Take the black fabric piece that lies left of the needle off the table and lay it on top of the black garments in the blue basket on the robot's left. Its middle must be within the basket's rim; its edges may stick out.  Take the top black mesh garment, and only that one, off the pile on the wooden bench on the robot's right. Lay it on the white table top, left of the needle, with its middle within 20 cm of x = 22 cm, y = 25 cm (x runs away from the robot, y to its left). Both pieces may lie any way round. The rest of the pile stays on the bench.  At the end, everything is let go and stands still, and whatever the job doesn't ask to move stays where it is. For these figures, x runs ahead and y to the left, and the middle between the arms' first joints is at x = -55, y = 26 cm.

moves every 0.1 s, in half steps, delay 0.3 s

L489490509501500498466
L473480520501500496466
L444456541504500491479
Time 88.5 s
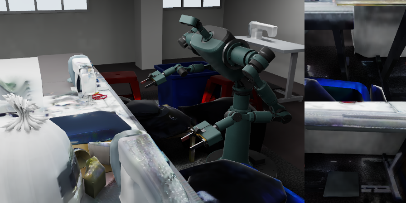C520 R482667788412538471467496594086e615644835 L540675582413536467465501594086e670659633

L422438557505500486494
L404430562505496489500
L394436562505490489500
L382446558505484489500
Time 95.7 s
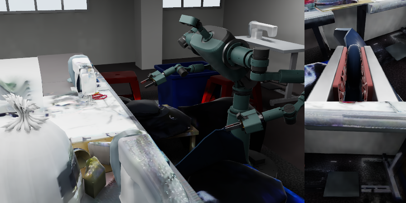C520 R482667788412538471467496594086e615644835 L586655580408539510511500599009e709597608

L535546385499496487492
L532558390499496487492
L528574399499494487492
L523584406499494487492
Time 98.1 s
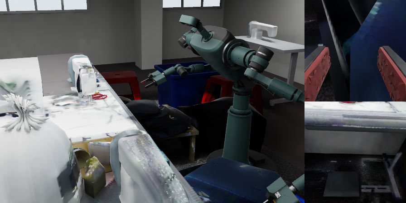C520 R482667788412538471467496594086e615644835 L607712507426568495493500600044e678617565

L509432504
L511418505
L512414504
L514416505
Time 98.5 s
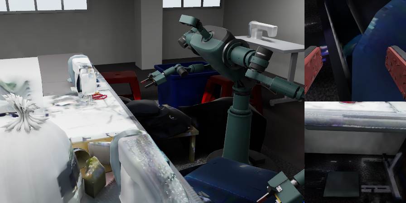C520 R482667788412538471467496594086e615644835 L607703507426567495493500600051e682611566

L509440504
L507464505
L503484502
L502496501
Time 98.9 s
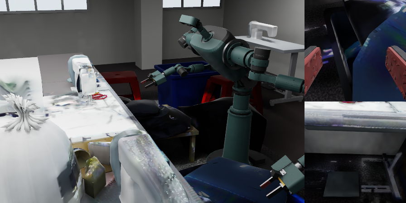C520 R482667788412538471467496594086e615644835 L609686507426567495493500600051e688601569

hold
hold
R500514510504502498465
R502528521508506496465
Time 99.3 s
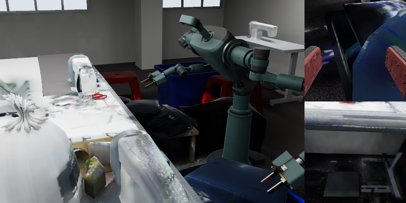C520 R482667788412538471467496594086e615644835 L609682507426567495493501600051e689598570

R503556547516512492479
R503580564521516488495e501498506
R505590572525518486500e493502510
R504594577529516487500
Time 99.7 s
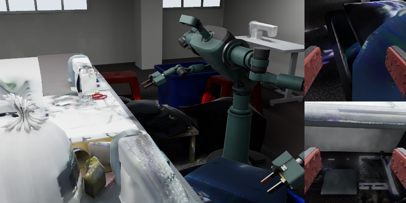C520 R482671791412541475469493595056e615644834 L609682507426567495493500600051e689598570

R506596578527518487500
R506594578527518487500
R505592575525518486500e479524488
R505590572525518486500e473526493
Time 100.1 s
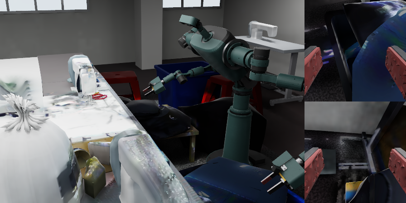C520 R483690807415553495480477595053e615645832 L609682507426567495493500600051e689598570

R503574561523514489500
R502562548516512492500
R501540533511510495500
R500524520507506497500
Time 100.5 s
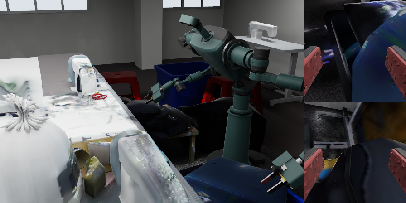C520 R485710823422560516489461592053e612650828 L609682507426567495493500600051e689598570

R500510507
hold
hold
hold
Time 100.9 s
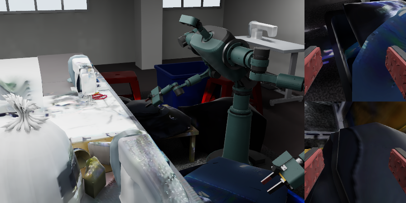C520 R485718829425561525493455589053e609653824 L609682507426567495493500600051e689598570

R493512503
R488526503
R480542508
R473554510
R470556511501502498500
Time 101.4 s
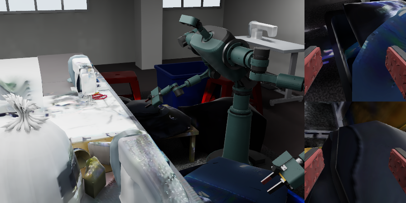C520 R484720830425561525493455589053e608654824 L609682507426567495493500600051e689598570

R470556511
R477552508
R483548507
R488542506
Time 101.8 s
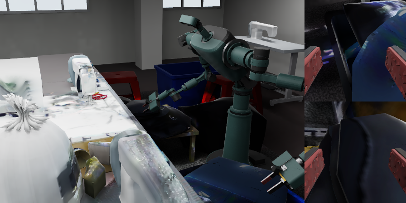C520 R479731831426562526493455589053e601658822 L609682507426567495493500600051e689598570

R492538504
R497530505
R498522503
R499514502
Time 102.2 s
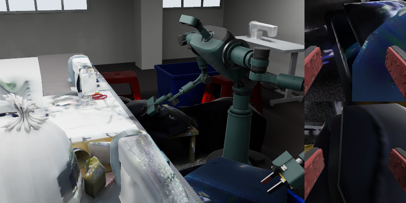C520 R476741833426562526494455589053e595662819 L609682507426567495493500600051e689598570

R499510502
R499504502
hold
hold
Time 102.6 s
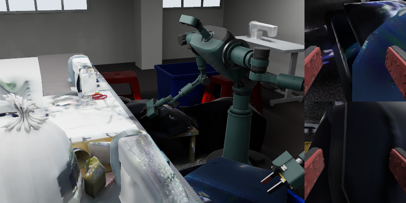C520 R475745834426561526493454589053e593663818 L609682507426567495493500600051e689598570

hold
R500502500500500500460
R500504500500500500460
R501506498500500500461
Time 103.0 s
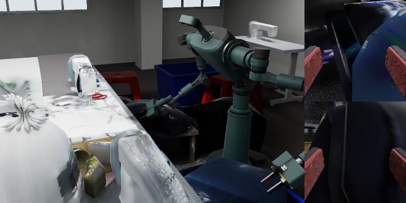C520 R475745834426561526493454589053e593663818 L609682507426567495493500600051e689598570

R503506500500500500478
R500504500500502500482
R499502502500502500482
R502500501500500500482
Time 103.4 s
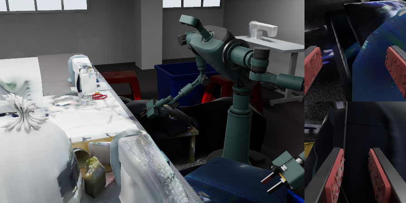C520 R475745833425561526493454589019e592663818 L609682507426567495493500600051e689598570

hold
hold
hold
R502490501497498500490
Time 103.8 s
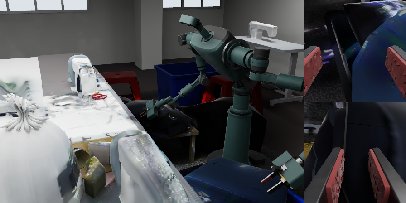C520 R475746833425561526493454589018e592663818 L609682507426567495493500600051e689598570

R500478503
R503450507498492499490
R504428508498488499486
R506400512496482499487
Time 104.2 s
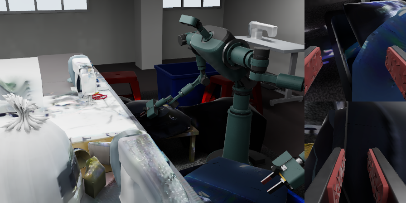C520 R475744833425561525493455589016e593662820 L609682507426567495493500600051e689598570

R508380513494478501488
R511368515494476501488
R511366513496476499490
R509366511497476498490
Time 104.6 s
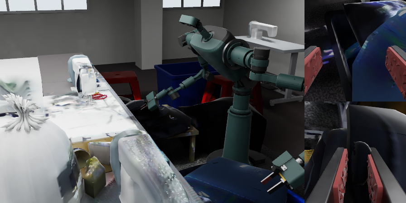C520 R476727836423562516485459590013e599654835 L609682507426567495493500600051e689598570

R509366511496476499490
R507364510497476500490
R505364506497476500490
R504366488497478498490
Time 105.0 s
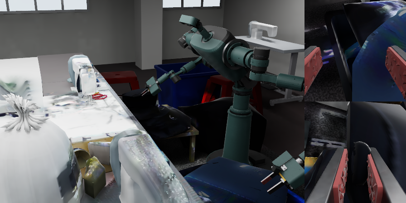C520 R478699838422563500470463588013e600632863 L609682507426567495493500600051e689598570

R501368474500482497490
R498374452500486497490
R495382435500490497490
R491394417501494496490
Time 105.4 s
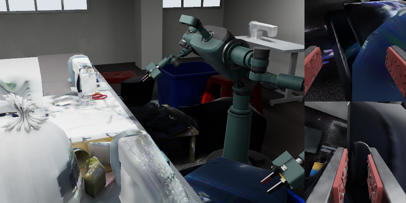C520 R479670838424563486457466584013e596603881 L609682507426567495493500600051e689598570

R488404407503498495490
R486410396505500496490
R483414390505500496490
R483414387505500496492
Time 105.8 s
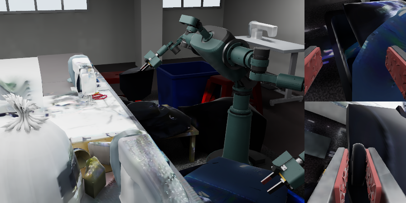C520 R478646824426565483452468582011e580584887 L609682507426567495493500600051e689598570

R483414387507500497492
R500500500500500500492
R500500500500500500492
R500488486500508497492
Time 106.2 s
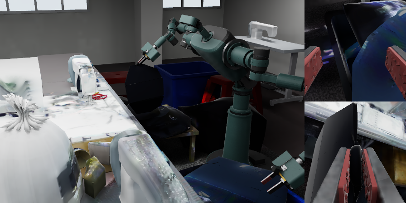C520 R474628802428569487454468583009e540568886 L609682507426567495493500600051e689598570

R497484476
hold
hold
hold
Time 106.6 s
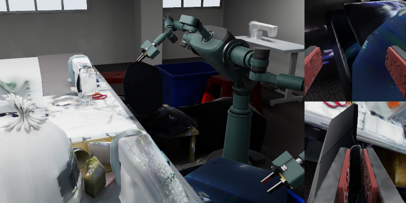C520 R474626799428568487455468583009e531561881 L609682507426567495493500600051e689598570

hold
hold
hold
hold
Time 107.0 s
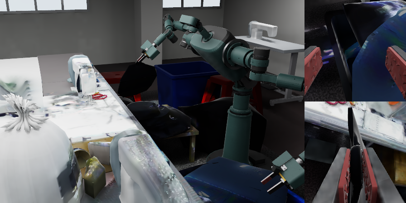C520 R474626799429569488455468583009e530561881 L609682507426567495493500600051e689598570

hold
hold
hold
hold
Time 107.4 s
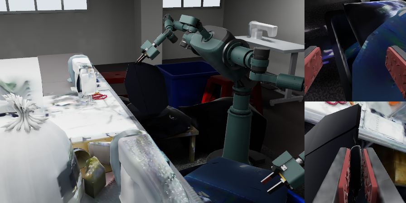C520 R474626799429569488455468583009e530561881 L609682507426567495493500600051e689598570

hold
hold
hold
hold
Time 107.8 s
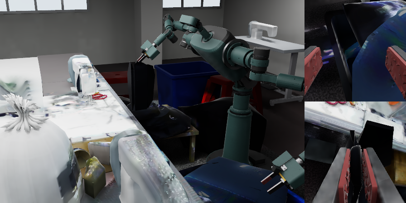C520 R474626799429569488455468583009e530561881 L609682507426567495493500600051e689598570

hold
hold
hold
hold
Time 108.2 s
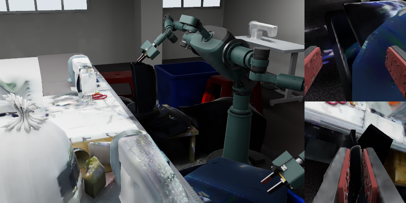C520 R474626799429569488455468583009e530561881 L609682507426567495493500600051e689598570

hold
hold
hold
hold
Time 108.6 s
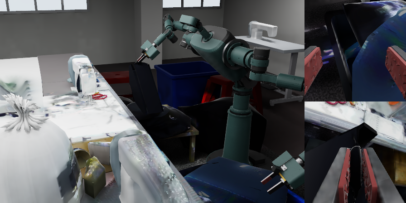C520 R474626799429569488455468583009e530561881 L609682507426567495493500600051e689598570

hold
hold
hold
hold
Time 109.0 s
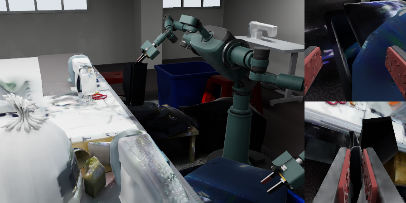C520 R474626799429569488455468583009e530561881 L609682507426567495493500600051e689598570

hold
hold
hold
hold
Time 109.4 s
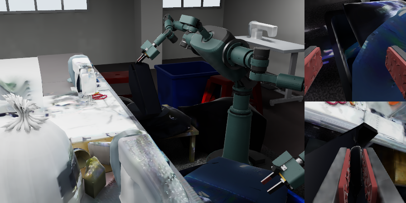C520 R474626799429569488455468583009e530561881 L609682507426567495493500600051e689598570

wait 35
R500502510
R499506519
R496512544
R496516564500504500493
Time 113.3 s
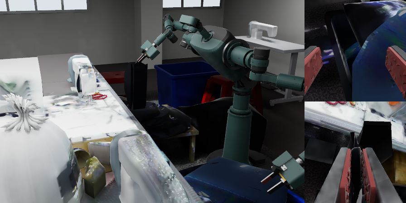C520 R474626799429569488455468583007e532562881 L609682507426567495493500600051e689598570

R495524590498508499493
R493530606497508500493
R491532616499510502493
R492532617499510502493
